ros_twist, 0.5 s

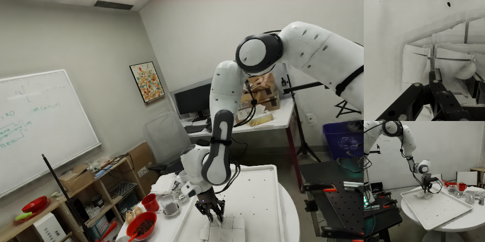R 569 -31 57, -3 3 -100, -99 10 3, 37. Camera 301 557 653, 39 -90 -21, -89 -31 -34

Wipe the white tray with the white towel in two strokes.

twist: {linear: {x: 0.002, y: 0.014, z: -0.009}, angular: {x: 0.00, y: -0.01, z: 0.00}}
gripper: {position: 0.000}
